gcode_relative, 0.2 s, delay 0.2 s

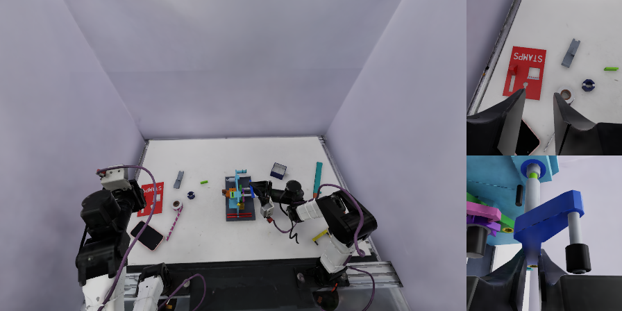R 347 -56 135, 24 97 -6, 25 0 97, 13. L 240 359 323, 91 20 -36, 21 -98 0, 32. Camera -55 41 878, 62 -2 -79, -4 -100 0

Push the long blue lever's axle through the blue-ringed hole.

T1 G91 G1 X0.4 Y4.1 Z0.2 A0.0 B0.0 C0.0 S0.0
T2 G91 G1 X0.0 Y0.0 Z0.0 A0.0 B0.0 C0.0 S33.1
